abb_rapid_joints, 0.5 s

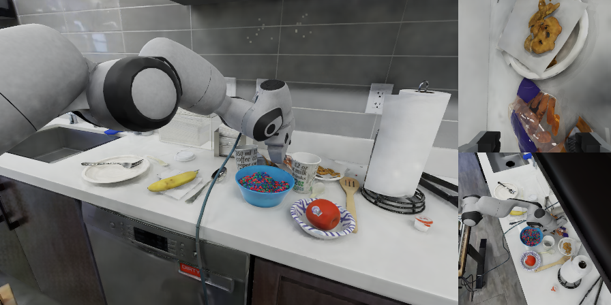R joints 3 64 -10 -56 18 150 110, 878 -33 91, 53 2 -85, -83 -22 -52, 59. Camera 137 -371 400, 72 58 -38, 64 -77 1
MoveAbsJ [3.3,63.6,-9.6,-56.0,18.2,150.2,110.3], vmax, fine, tool0;
g_MoveTo 59.4;

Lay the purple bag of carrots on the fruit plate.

MoveAbsJ [3.2,71.9,-9.9,-46.0,17.8,149.3,112.1], vmax, fine, tool0;
g_MoveTo 60.0;
